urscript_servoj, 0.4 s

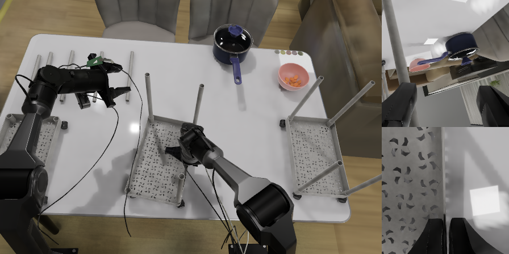R joints 36 116 -87 -7 55 54, 342 -47 59, 12 -2 -99, -15 -99 0, 2. L joints 2 117 -103 -54 58 -88, 506 176 251, 54 -63 -55, 84 44 31, 50. Camera -3 -2 919, 48 -4 -88, 5 -100 8
servoj([0.6270, 2.0248, -1.5240, -0.1231, 0.9610, 0.9352]) # right
rq_move(248) # right
servoj([0.0366, 2.0417, -1.7945, -0.9395, 1.0089, -1.5293]) # left
rq_move(116) # left

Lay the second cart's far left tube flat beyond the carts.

servoj([0.6289, 2.0339, -1.5203, -0.1212, 0.9776, 0.9333]) # right
rq_move(255) # right
servoj([0.0024, 2.0273, -1.7641, -1.0242, 1.0720, -1.6881]) # left
rq_move(114) # left
